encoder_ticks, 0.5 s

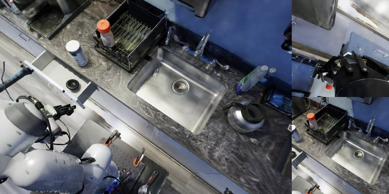R joints 94 16 -16 -147 -77 140 127, 200 390 193, 69 -2 -72, -26 93 -28, 39. Camera 146 -168 1240, 30 19 -93, 52 -85 0
3121,2228,1871,378,1170,3637,3494,39

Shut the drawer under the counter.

3152,2453,1923,519,1074,3544,3576,39
